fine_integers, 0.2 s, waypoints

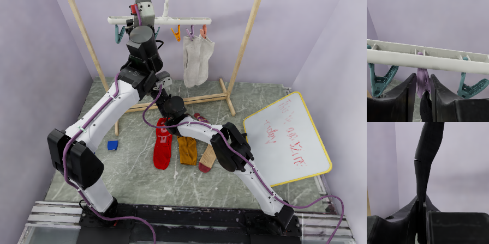R 481 206 289, 67 50 55, 59 -81 2, 6. L 488 213 458, 91 39 15, 40 -92 -1, 20. Camera -126 46 831, 57 0 -82, 4 -100 3
48134,20562,28892,-12148,-4201,-22606,645,48843,21279,45819,-18316,-3698,-21190,2022

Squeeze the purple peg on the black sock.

45570,18729,30720,-12028,-4044,-22624,0,48844,21277,45819,-18316,-3698,-21190,0
